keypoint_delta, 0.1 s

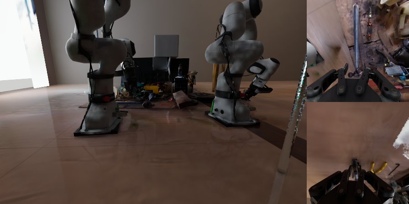R 802 235 1120, -6 85 52, -99 0 -12, 30. L -142 158 902, 14 99 -5, 32 1 95, 57. Camera 245, 0 23 97, 100 0 0

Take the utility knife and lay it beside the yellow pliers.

R499498500470500498529500505 L500500500499500495501500504
